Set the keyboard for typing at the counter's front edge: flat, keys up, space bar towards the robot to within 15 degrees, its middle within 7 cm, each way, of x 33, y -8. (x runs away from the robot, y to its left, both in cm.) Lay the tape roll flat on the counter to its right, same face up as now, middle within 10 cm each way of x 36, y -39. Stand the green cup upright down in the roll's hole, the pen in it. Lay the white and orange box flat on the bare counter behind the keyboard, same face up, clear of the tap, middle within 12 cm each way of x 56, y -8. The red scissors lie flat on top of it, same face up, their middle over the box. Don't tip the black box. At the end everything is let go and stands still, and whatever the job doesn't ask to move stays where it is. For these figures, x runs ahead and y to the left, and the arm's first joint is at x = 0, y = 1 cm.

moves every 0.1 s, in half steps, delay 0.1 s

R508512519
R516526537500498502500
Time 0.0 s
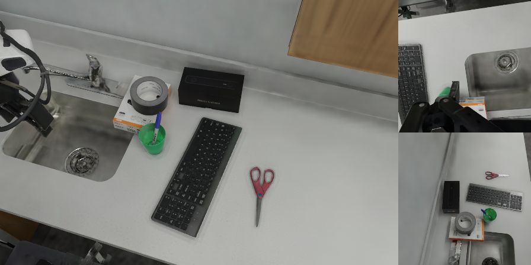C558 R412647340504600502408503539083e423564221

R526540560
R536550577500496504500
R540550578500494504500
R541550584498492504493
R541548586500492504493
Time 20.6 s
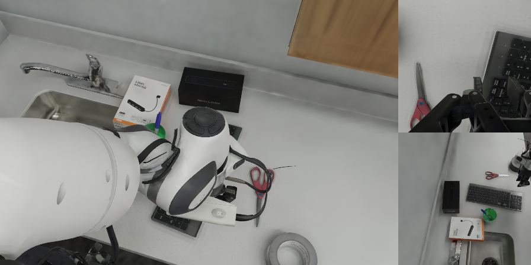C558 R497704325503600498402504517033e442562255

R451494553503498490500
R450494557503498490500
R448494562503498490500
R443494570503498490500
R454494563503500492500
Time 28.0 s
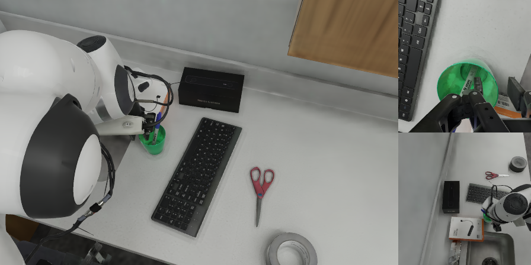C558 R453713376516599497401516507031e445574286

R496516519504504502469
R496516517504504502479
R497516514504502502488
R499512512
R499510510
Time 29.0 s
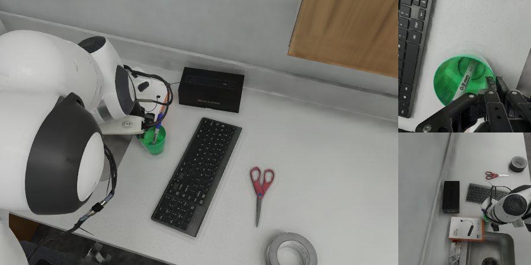C558 R453714379516599499402516508004e445575287

R498510498
R498510498
R498510498
R498510498
R498510498
R498510498
R498510498
R498510498
R498510498
R498510496
R498510496
R498510496
R498510496
R498486496
R498464496
R514440482
R529418467498502500497
R551414445
R567418423496502500497
R573430404
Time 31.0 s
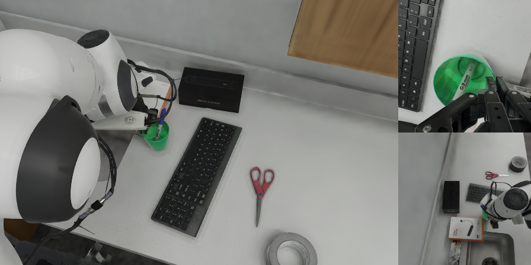C558 R458708378516599501402515511004e445572284

R553446412
R551454410
R549458411496500500497
R559458406
R546462421
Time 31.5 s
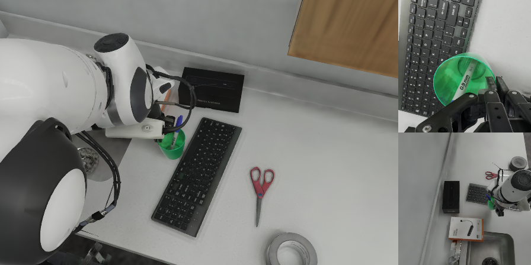C558 R470704367516599498402516513004e445568275

R548462421
R550462421500498502497
R558462414500500502497
R545464427
R547464425
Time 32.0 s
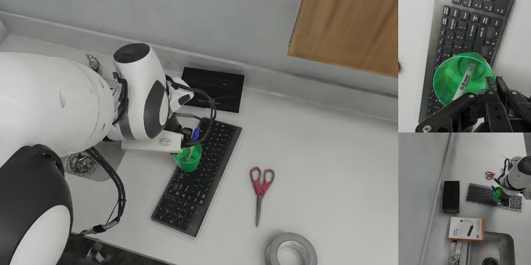C558 R483701356516599497403517516004e444565268

R546466423502498502497
R556466414
R543468427502498502497
R545466425502500502497
R545466425
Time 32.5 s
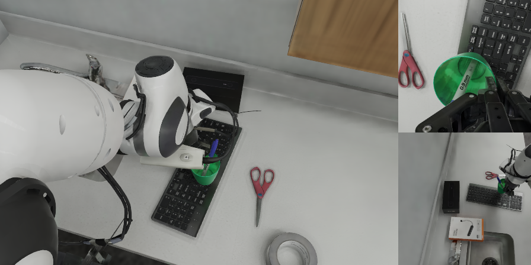C558 R493700347516599496403517517004e444564263

R552466418
R539468432
R541470429502498504497
R543470427502500504497
R550468421
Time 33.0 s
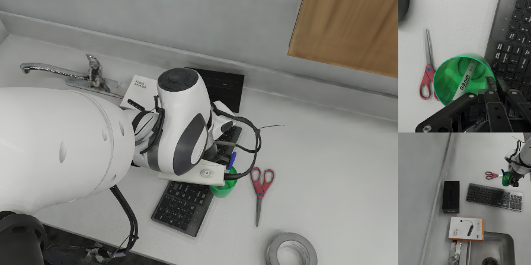C558 R503698337516599496403516519004e444563259

R537470434
R537470432502498502497
R539470432
R549470425504500502497
R536472436
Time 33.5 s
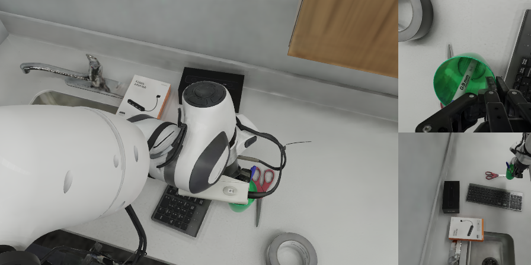C558 R515696327516599495404516521004e445562256

R537474434
R537476432
R545476427502498502497
R532478440
R536480440504498502497
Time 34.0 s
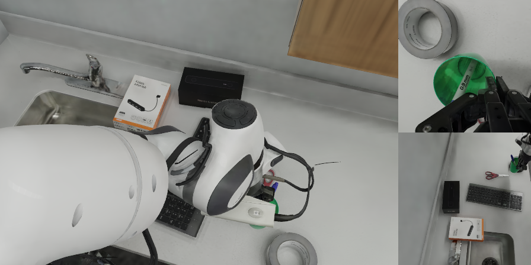C558 R526695316516599494404517523004e446562254

R542484439504498502497
R551486432
R539488446
R535494452504498504497
R532498463
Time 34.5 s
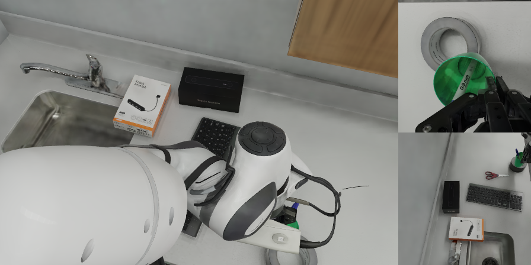C558 R535695305516599495405517525004e448562252

R533500467
R531500469502498504497
R526498475
R520498482
R517496486
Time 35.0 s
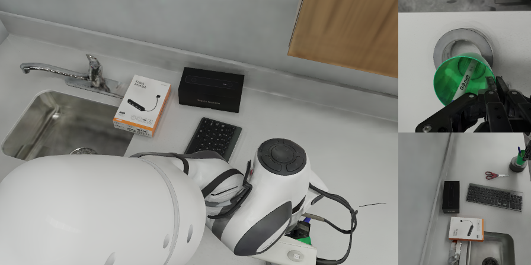C558 R541697300515599494405516526004e451563253

R513496487
R513496487
R513496485
R513496485
R509494489
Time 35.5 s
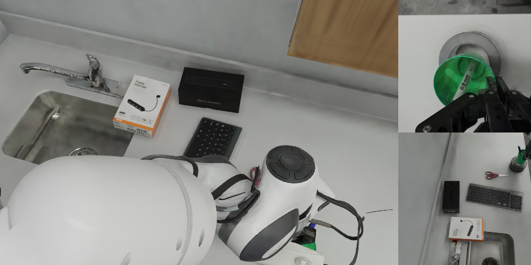C558 R543699298515599494405516526004e453564254

R505490493
R502488496
R500486498
R498486498
R498486498
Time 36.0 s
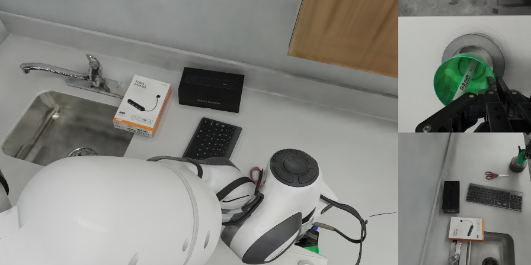C558 R544699297515599494405516526004e453564254

R498488498
R496488498
R492490501
R492492501
R490494499
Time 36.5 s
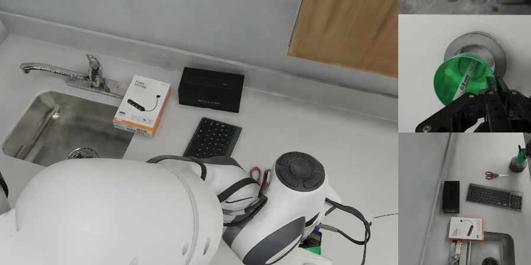C558 R545698297515599496404515525003e453564254

R490498497
R489500495
R489502495
R493502495
R496500496
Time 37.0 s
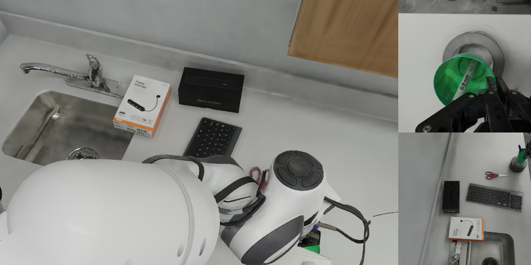C558 R544698297515599496404515524003e452564254

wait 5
R506514503
R513526505
R513540507
R517550508
R519558510
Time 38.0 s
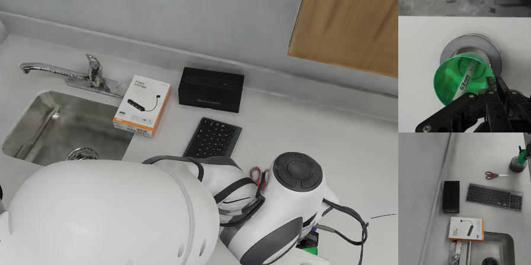C558 R543700296513599495404514525003e453564254

R521560510
R521558510
R521552510
R521544510
R519538510
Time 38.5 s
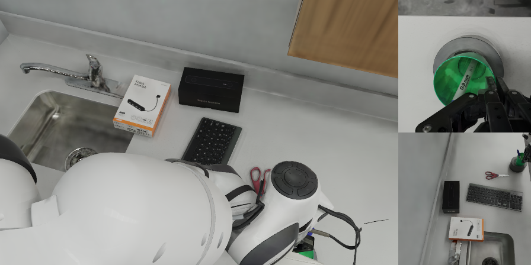C558 R543708296513599495404514524003e458566258

R519534510
R519528510
R517528508
R517528508
R515528509
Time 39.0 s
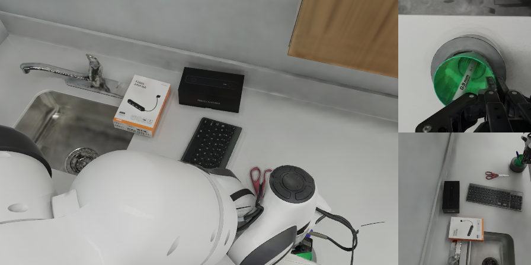C558 R543710297513599495404514524003e460567260

R515530509
R515526509
R515522509
R515518509502502496525
R515516509502502496525
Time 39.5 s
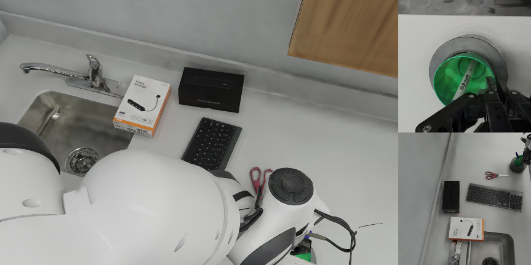C558 R543712297513599495404514524005e462568261

R515514507502502496523
R513510505500504498514
R508506503500504498506
R506500501
hold
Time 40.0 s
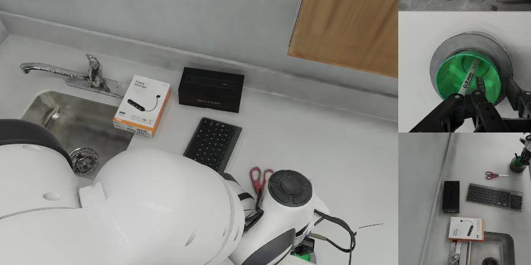C558 R545715298515599496404515525028e463569262

hold
hold
hold
hold
hold
hold
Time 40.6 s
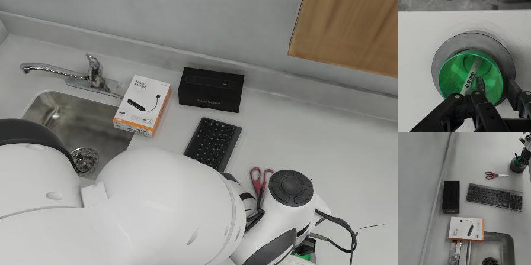C558 R545714297515599496405515526028e464569262

hold
hold
hold
hold
hold
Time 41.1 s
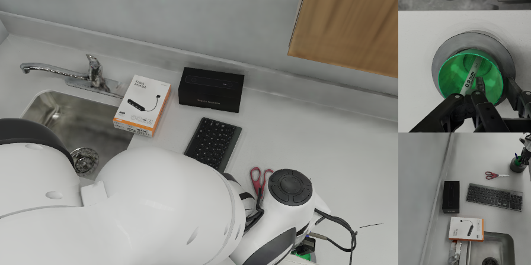C558 R545714298515599496405516526028e463569262

hold
hold
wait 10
R498476502
R494452503
R487428515500498502500
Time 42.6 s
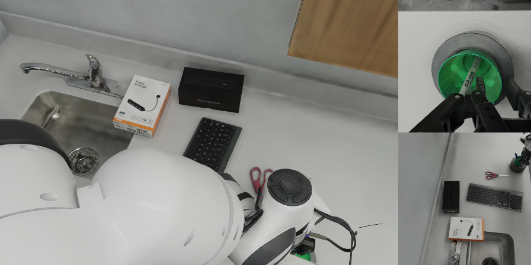C558 R545711298515599496405516525028e460568260

R481412528500498504500
R477436555501496508500
R478468579503496510500
R480498597503496514500
R488514580501498512500
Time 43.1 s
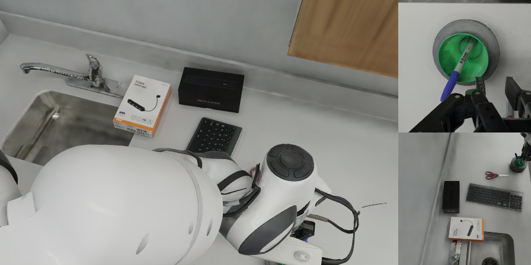C558 R541701306513599497404513523028e455565258

R496536579501498512512
R502554578501498512512
R501568586501498514509
R504564578501498512500
R504566576501498512500
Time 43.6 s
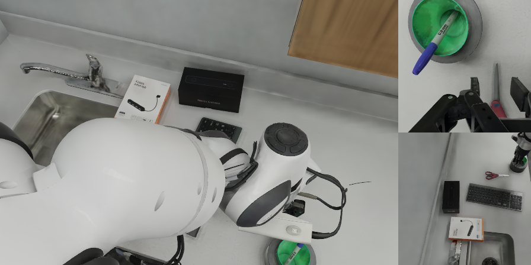C558 R537707318508600498403508521040e459568264

R505562570503498512500
R505558566503498510500
R506552560503496510500
R507546552503496508500
R507540548503498508500
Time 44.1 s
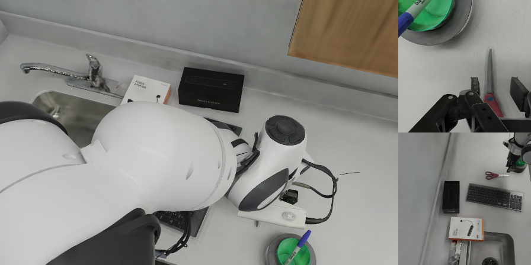C558 R537714326504600498402504521040e464572271

R506536542503498508500
R504534538505498508500
R504532536505498508500
R502532536503496506500
R504532536503496506500
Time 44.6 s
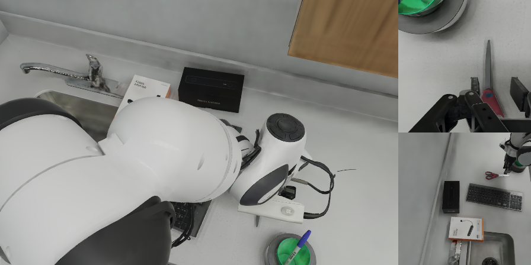C558 R536717329503600498402503521040e467575274

R503530534503496506500
R505526528503498506500
R504524524505498506500
R504520522505498506500
R504518520505498506500
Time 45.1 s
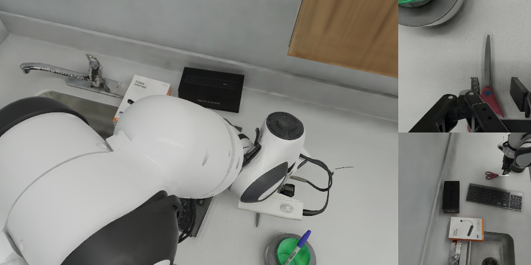C558 R536719331502600498402502520040e468576276

R504518520505498506500
R506516516
R505514510
R504508504
hold
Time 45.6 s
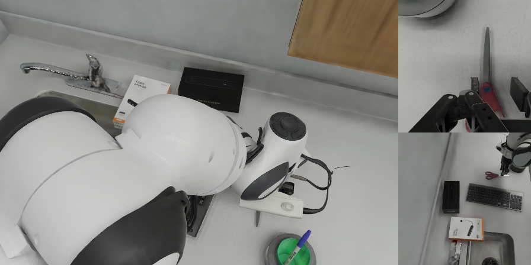C558 R537721334500600500402500519040e470578277

hold
R498494498
R496496498
R496496498
R496496496
R498496496
R498496496
R498496496
R498496496
R498512498
R500524498498498498500
R500528498
R500536498
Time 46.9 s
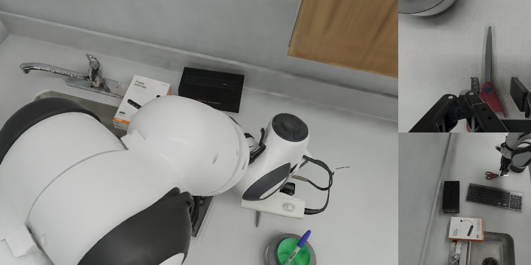C558 R537722333499600500402499519040e471579277

R502540500
R504540504
R509538505
R511534509
R513530509
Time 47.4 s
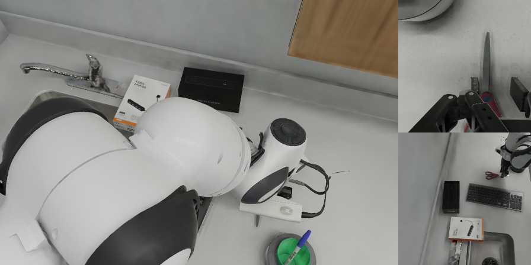C558 R536726332498600499402498519040e472580279

R513526511
R513524511
R513524511
R513524511
R513524511
